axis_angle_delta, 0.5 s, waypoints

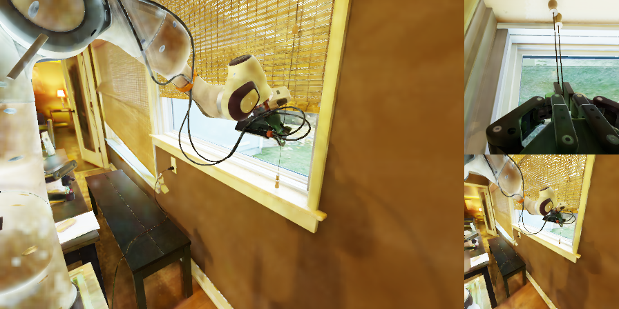R 714 -43 193, 65 -4 -76, 6 100 0, 5. Camera 57 -457 384, 67 68 -30, 72 -69 2

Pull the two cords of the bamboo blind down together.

position: -1.7 0.0 1.0; rotation: 0.23 0.92 -0.31 0.1; gripper: 6.4
